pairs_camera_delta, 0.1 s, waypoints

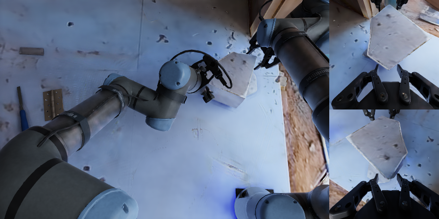R 332 -183 954, -42 45 79, -43 -86 26, 60. L 150 -84 928, 42 2 91, 51 83 -25, 60. Camera 973, -1 -29 -96

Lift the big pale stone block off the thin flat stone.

R: position x=-4 y=+1 z=-1 rotation rx=-0.3 ry=-0.2 rz=+0.0 grip=-1 | L: position x=+3 y=+0 z=+1 rotation rx=+0.0 ry=-0.1 rz=+0.0 grip=+1
